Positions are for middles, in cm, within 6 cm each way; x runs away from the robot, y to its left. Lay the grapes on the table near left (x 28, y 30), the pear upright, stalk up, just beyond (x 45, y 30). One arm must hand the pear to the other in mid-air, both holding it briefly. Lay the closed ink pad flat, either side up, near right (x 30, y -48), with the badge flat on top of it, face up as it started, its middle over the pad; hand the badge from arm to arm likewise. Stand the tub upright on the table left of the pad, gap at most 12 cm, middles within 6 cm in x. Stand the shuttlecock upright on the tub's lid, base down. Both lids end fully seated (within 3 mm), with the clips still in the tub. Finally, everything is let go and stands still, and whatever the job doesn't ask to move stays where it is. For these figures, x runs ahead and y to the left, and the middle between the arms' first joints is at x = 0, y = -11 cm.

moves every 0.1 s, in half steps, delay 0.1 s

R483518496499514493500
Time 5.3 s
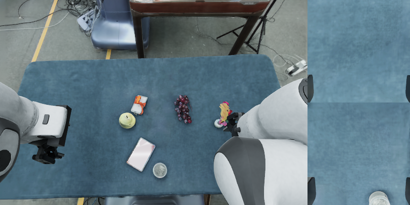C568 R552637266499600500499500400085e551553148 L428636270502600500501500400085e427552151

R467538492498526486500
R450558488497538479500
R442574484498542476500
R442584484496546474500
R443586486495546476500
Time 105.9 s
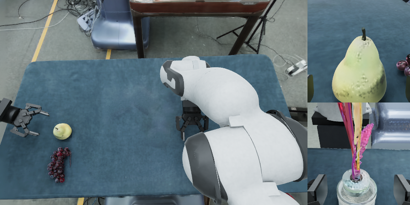C568 R536687281502540408400499497064e538583253 L373693299590537478477499403085e381598247

R507494499
R507494499
R504496499
R502496499
hold
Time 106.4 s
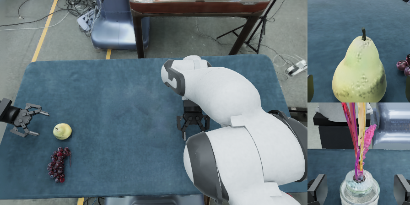C568 R537686281502540408400499497064e538583253 L373693299590537478477499403085e381598247

hold
R499500496
R499500496
R499502496
R499502496
R497500497
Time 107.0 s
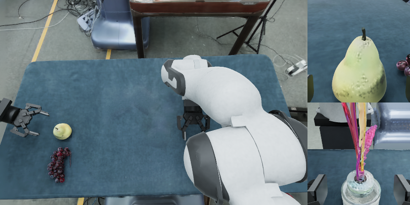C568 R537686281502540408400500497064e538583252 L373693299590537478477499403085e381598247

hold
hold
hold
hold
hold
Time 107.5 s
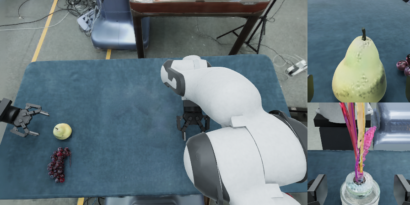C568 R537685281502540408400500497064e538582252 L373693299590537478477499403085e381598247

hold
hold
hold
hold
hold
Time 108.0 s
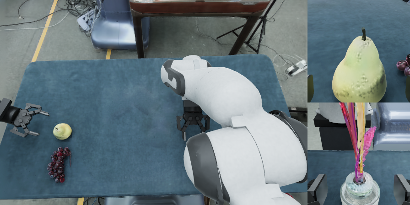C568 R537685280502540408400500497064e538582252 L373693299590537478477499403085e381598247

hold
hold
hold
hold
hold
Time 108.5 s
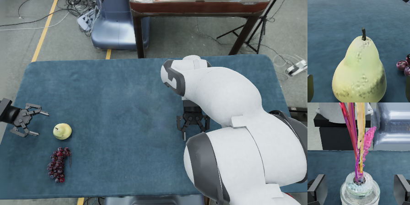C568 R537685280502540408400500497064e538582252 L373693299590537478477499403085e381598247

done
